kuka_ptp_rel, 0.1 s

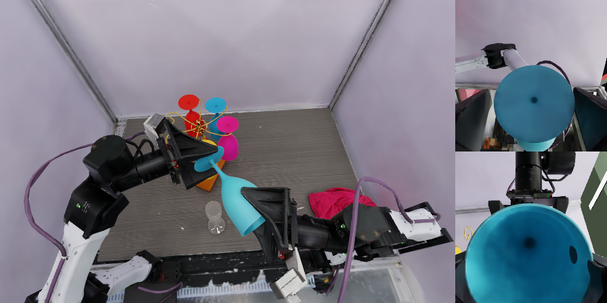R joints 96 57 88 -26 18 -89, 53 -11 543, 19 98 7, 4 -8 100, 80. L joints -34 65 101 -40 33 -87, 159 51 541, 38 -92 -8, 2 -8 100, 88. Camera -96 26 979, 53 -3 -85, -7 -100 -1

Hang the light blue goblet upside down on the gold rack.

R: GRIP(60.2)
L: GRIP(55.8)
